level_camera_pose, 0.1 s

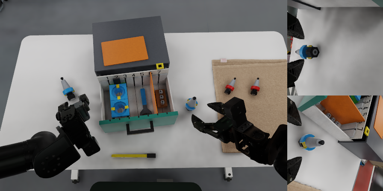R 197 775 269, -42 64 64, 83 0 55, 67. L -271 785 315, -32 69 65, -88 3 -47, 45. Camera 850, -1 92 39, 100 1 0
R549694317458564564583500555067 L432696329468569565412503453045

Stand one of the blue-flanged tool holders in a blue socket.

R549694317458564564583500555066 L432699328465568565412501452045
